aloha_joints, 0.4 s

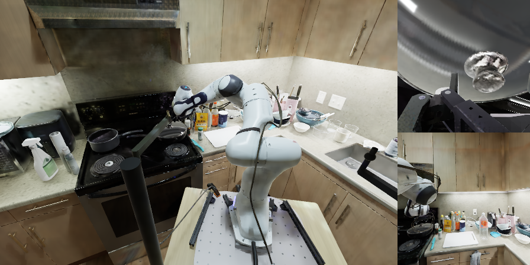R joints 4 58 44 -84 -42 152 -3, 620 530 182, 22 42 -88, -88 47 1, 76. Camera -523 156 811, 85 12 -52, 13 -99 0
[0.063, 1.004, 0.775, -1.470, -0.729, 2.657, -0.056, 0.87]

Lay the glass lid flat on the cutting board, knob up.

[0.100, 1.048, 0.748, -1.419, -0.748, 2.692, -0.055, 0.87]
